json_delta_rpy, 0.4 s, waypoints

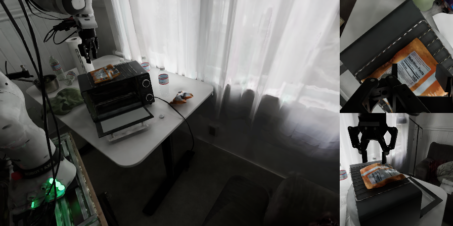R 336 394 300, -14 11 -98, 72 69 -2, 59. Camera 168 -574 640, 41 65 -63, 81 -58 -7

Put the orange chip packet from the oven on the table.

{"arm": {"position": {"x": -25.8, "y": 39.8, "z": -36.1}, "rotation": {"roll": 0.6, "pitch": -1.1, "yaw": 0.5}}}
